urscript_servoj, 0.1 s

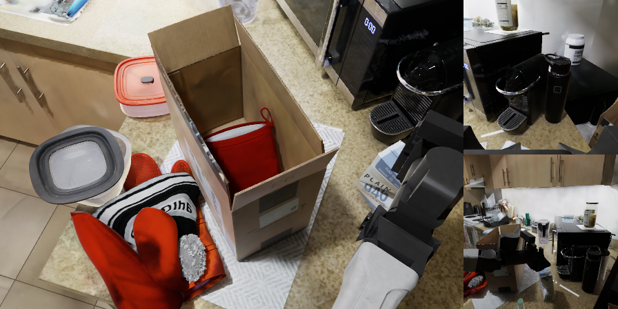R joints -23 108 88 8 -3 -2, 539 -218 245, 92 -33 -19, -33 -94 3, 46. Camera 120 1 798, 52 14 -84, 27 -96 0
servoj([-0.3976, 1.8789, 1.5422, 0.1406, -0.0533, -0.0353])
rq_move(96)

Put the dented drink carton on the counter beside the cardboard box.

servoj([-0.4018, 1.7328, 1.5413, 0.0187, -0.0589, -0.0283])
rq_move(98)
